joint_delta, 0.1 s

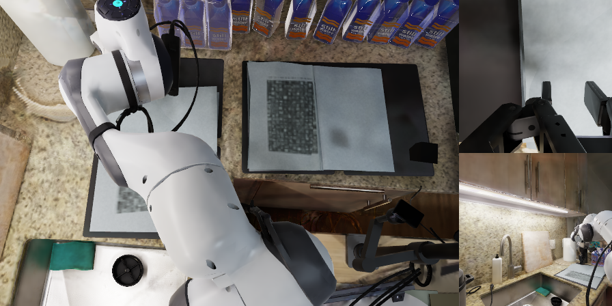R joints -52 58 -16 -55 23 114 -67, 682 425 51, 1 14 -99, -100 1 -1, 31. Camera 302 212 850, 28 -2 -96, 0 -100 2

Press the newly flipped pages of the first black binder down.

R504526502497503522505499
